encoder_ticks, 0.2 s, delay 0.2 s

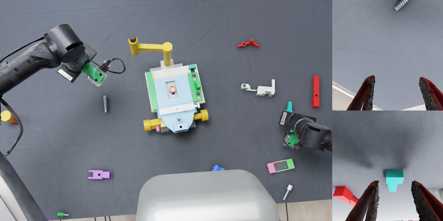R joints 6 108 -51 117 70 92, 374 -421 38, 45 -17 -88, 33 94 -1, 34. L joints -43 145 -88 12 90 73, 543 267 229, 18 13 -98, -74 67 -5, 51. Camera 169 47 1035, 26 -3 -97, -10 -99 0
2113,3281,1465,3377,2847,3093,34,1557,3697,1048,2187,3077,2884,51

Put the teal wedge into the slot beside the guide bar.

2105,3292,1441,3367,2833,3097,33,1557,3697,1048,2187,3077,2884,50
